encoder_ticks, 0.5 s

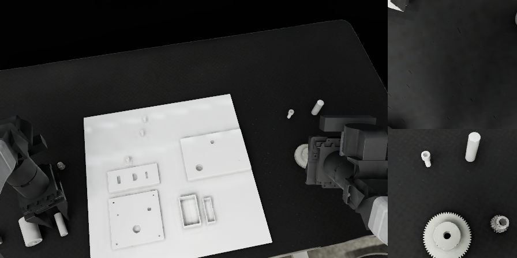R joints -13 85 45 -10 0 0, 337 -327 54, 62 -14 -77, -22 -97 0, 49. L joints 3 134 106 -72 2 -12, 365 253 16, -16 -5 -99, 26 -97 0, 34. Camera 145 -1 763, 44 -10 -89, -22 -98 0
1902,3011,2558,1931,2051,2049,49,2079,3572,3256,1231,2073,1912,34

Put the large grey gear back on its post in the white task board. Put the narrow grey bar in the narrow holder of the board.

1902,3011,2558,1931,2051,2049,49,2068,3386,3134,1317,2056,1900,34
